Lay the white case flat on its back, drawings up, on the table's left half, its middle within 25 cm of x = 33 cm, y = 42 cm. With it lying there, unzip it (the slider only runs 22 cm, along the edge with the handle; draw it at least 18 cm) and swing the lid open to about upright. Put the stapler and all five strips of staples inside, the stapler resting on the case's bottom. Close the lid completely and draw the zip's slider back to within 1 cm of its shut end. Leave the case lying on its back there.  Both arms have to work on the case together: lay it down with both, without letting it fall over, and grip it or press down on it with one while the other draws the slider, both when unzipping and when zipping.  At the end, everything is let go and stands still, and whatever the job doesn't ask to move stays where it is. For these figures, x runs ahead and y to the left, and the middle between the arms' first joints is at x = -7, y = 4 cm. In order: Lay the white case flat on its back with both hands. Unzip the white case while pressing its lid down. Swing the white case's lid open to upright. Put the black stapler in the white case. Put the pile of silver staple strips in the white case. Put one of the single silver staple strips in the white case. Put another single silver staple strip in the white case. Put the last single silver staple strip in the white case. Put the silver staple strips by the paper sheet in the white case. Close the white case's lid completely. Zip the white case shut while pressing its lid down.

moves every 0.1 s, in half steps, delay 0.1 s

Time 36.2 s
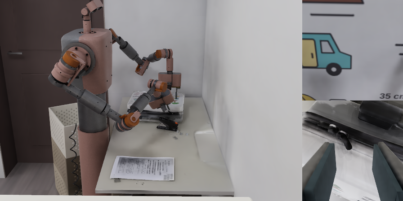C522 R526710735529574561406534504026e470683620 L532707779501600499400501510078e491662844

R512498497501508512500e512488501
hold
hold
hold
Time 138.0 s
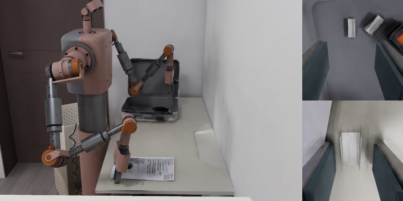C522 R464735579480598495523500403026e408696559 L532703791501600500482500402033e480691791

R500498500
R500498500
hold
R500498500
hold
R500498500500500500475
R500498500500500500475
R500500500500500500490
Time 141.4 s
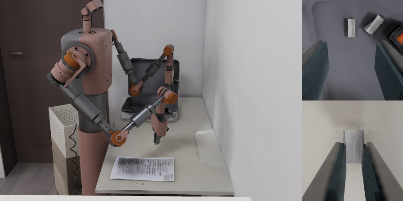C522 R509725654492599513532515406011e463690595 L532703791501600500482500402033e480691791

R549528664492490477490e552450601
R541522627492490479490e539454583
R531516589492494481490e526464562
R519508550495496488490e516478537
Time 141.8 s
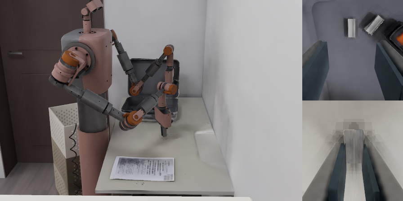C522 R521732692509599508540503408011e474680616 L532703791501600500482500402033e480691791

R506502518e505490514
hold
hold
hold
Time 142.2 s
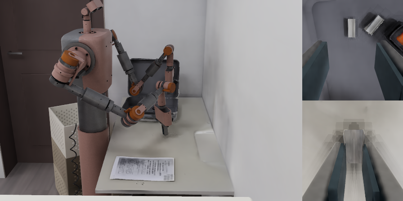C522 R522733696512599506541501409011e476678621 L532703791501600500482500402033e480691791

hold
R502506500
R500510500
R500512500
R500512500
R500514500
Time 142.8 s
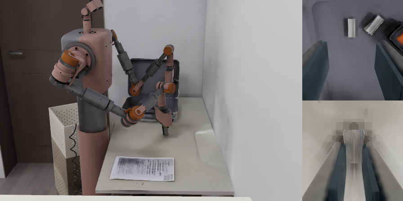C522 R523734696512599506541501409011e476678621 L532703791501600500482500402033e480691791

R500500500
R500500500
R500504500
R500500498
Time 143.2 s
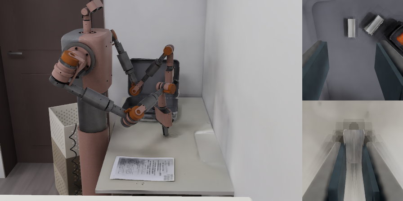C522 R523734696513599507541501409011e476678621 L532703791501600500482500402033e480691791

R498500498
R500500498
R500498498
hold
R500498500500500500522
R500500500500500500522
R500500500500500500510
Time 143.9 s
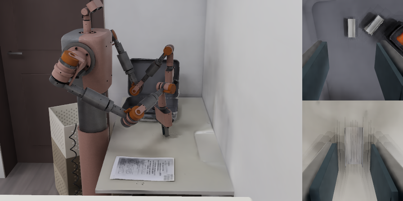C522 R523734696512599506541501409027e476678621 L532703791501600500482500402033e480691791

hold
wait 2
R500482498
R500464496
R499438486
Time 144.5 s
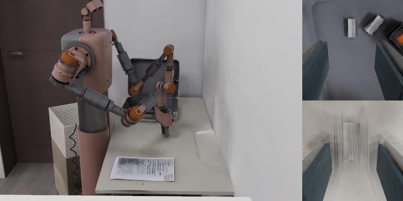C522 R523732695512599505541500409032e476677620 L532703791501600500482500402033e480691791

R499422474
R500420464
R498426456
R499458474e505498485
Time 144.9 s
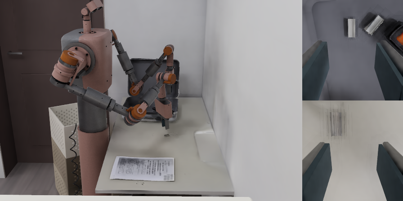C522 R522717689512599505541500409032e480674617 L532703791501600500482500402033e480691791

R503488494e496504500
hold
hold
hold
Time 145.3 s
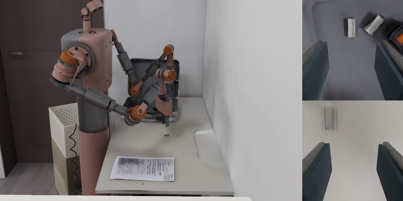C522 R522714687513599506541500409032e480674615 L532703791501600500482500402033e480691791

hold
R496498502502502500500e498504500
R489494507506508503500e490510501
R479492514513518507500e482518506
R472486521521528510500e473526507
R466480522525536513500e465534510
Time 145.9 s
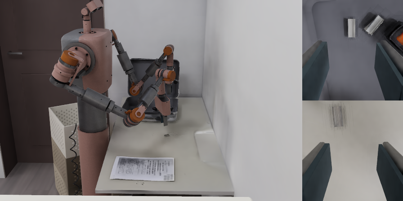C522 R519712689510599512531508405032e478677616 L532703791501600500482500402033e480691791

R464476520528542517500e457538512
R463472516530548521500e451540513
R465470510533556525500e445542514
R470470499533562529500e439542514
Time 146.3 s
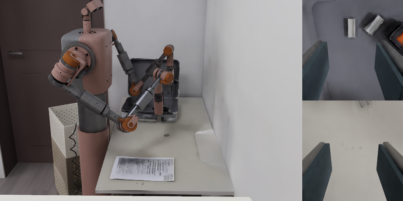C522 R512707692504595530494530405032e468684618 L532703791501600500482500402033e480691791

R475472487531564533500e435540517
R477476474530568537500e433538517
R480482462528570539500e431536515
R483490453526568540500e431532513
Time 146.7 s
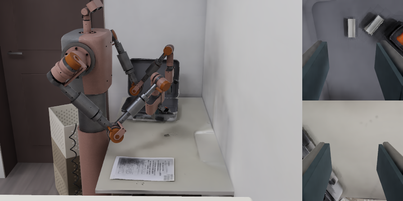C522 R507701689500587550441540430032e455693621 L532703791501600500482500402033e480691791

R484498445522568540500e431528513
R484506439520566540500e435524511
R484510439518560538500e439520510
R482514442514554537500e445516510
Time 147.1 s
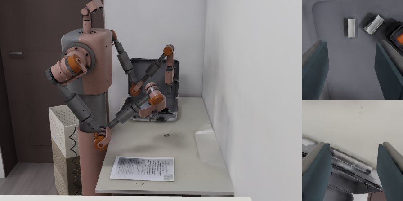C522 R504701677504578562406524475032e442698624 L532703791501600500482500402033e480691791

R483514447511546531500e453512509
R485514455509538525500e460510506
R488512465506528519500e470506503
R492508479503516510500e482504502
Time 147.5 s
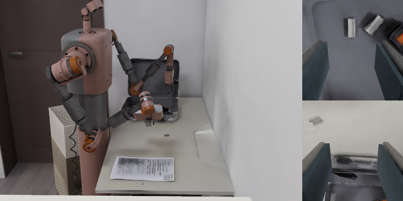C522 R501703668507575566400505506032e433701625 L532703791501600500482500402033e480691791

R495502492502506504500e490502501
hold
hold
hold
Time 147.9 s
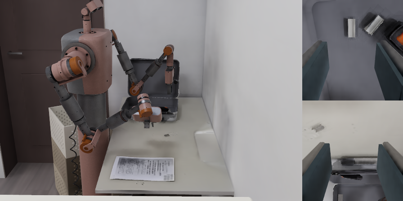C522 R500704665509574566401500513032e431701625 L532703791501600500482500402033e480691791

hold
L505498493500506500500e504498498
L515498472498520498500e510494495
L528498443498540496500e515490490
L539496414499558494500e520486484
L543494389499572494500e528480479
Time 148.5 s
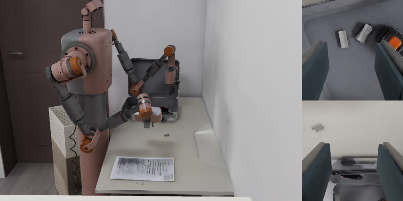C522 R500704665509574566401500513032e431701625 L537702784503600499461500408033e482690790

L541494365497586492500e532476477
L531494346499594492500e533474472
L513496336501600492500e535470470
L497502329501606494500e535466468
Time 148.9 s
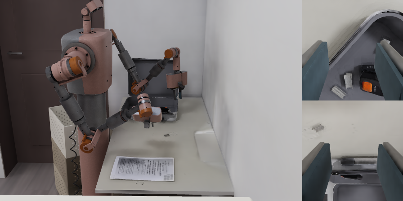C522 R500704665509574566401500513032e431701625 L544701754507600495412503452033e489685785

L479508333504606496500e535464466
L462514343506602495500e533464465
L447520357506598497500e529464465
L439526376508592499500e527464467
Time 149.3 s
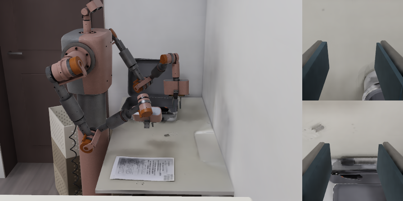C522 R500704665509574566401500513032e431701625 L539704719505600492405507529033e496678778

L437532398508584499500e523466470
L440534420508574499500e519470472
L446534441508562501500e516472476
L456530458508550501500e514476478
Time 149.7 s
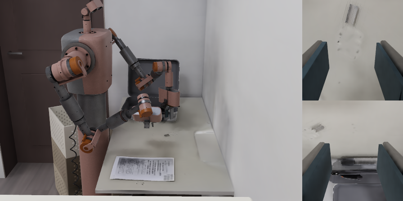C522 R500704665509574566401500513032e431701625 L526710699501600496439504579033e500671772

L469524473506534499500e509482485
L482514486504518500500e505490491
L493504495502508500500e502496496
hold
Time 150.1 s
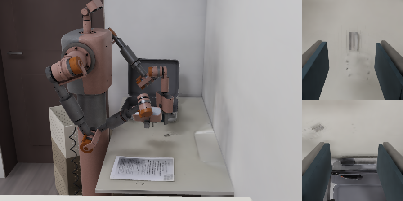C522 R500704665509574566401500513032e431701625 L521714694500600500457500590033e502668769

hold
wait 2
L510542503e486520505
L527624513e462554518
L525644524e454560521
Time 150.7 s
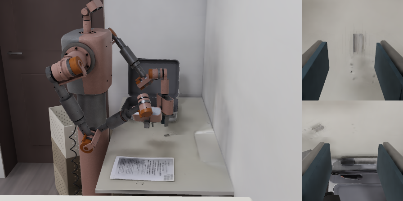C522 R500704665509574566401500513032e431701625 L522721693501600499460502592033e500670769

L508578519e473534513
L499518506
hold
hold
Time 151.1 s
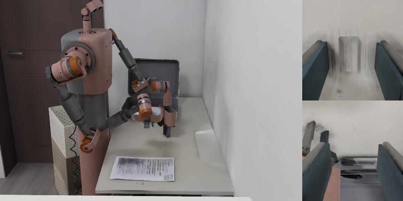C522 R500704665509574566401500513032e431701625 L525735697500600500459500591033e495677772

hold
L500502500
L500504500
L500506500
L500506500e479516488
L500500500
L500500500
hold
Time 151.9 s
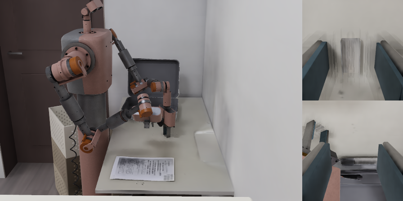C522 R500704665509574566401500513032e431701625 L525736696501600500459500591033e493679770

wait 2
L500498500
L500498500500502500466
L500500500500502500466
L500500500500500500487
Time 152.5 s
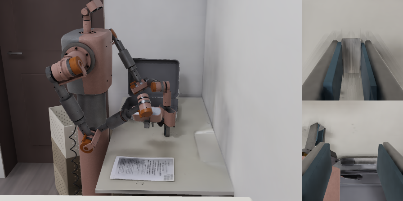C522 R500704665509574566401500513032e431701625 L525735696501600499459501591012e493679770

L500500502502500500490
L500500500500500500489
L500500500500500500490
L500480500
L500462500
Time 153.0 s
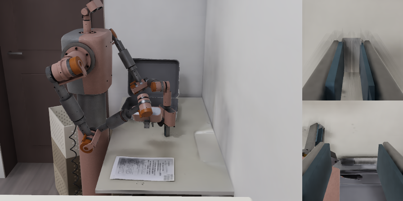C522 R500704665509574566401500513032e431701625 L525735696501600500459500591011e493678770

L500432498
L502408498
L502400496
L502402498
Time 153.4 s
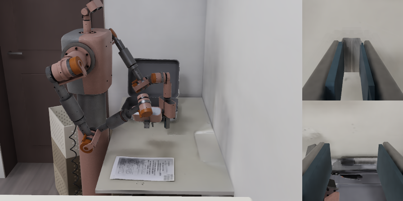C522 R500704665509574566401500513032e431701625 L525720697500600501459499591011e496675768

L502426498
L502448498
L500474498
L502492498
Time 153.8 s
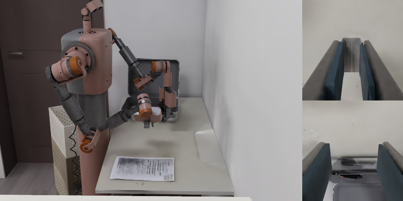C522 R500704665509574566401500513032e431701625 L525707697501600500459500591011e499670765

hold
hold
L504496504e498504502
L517488512496500498490e492512505
L535478529489500495490e485522512
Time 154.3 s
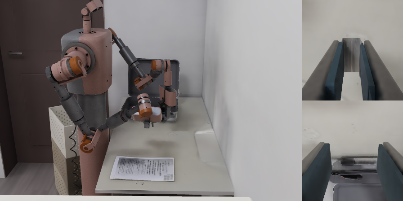C522 R500704665509574566401500513032e431701625 L526705697501600500459501591011e499670765

L551472549487498493490e478532516
L562472576487494493490e472536517
L565476608489488493490e464542520
L558486639491482493490e458546520
